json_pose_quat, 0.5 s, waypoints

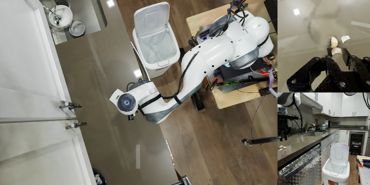R 697 163 73, 0 1 -100, 16 99 1, 29. Camera 668 222 1149, -4 -11 -99, -95 30 0
{"arm": {"position": [0.697, 0.163, 0.073], "rotation": [0.001, 0.078, 0.997, 0.003], "gripper": 0.029}}

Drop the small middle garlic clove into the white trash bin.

{"arm": {"position": [0.695, 0.166, 0.014], "rotation": [0.002, 0.075, 0.997, 0.001], "gripper": 0.030}}
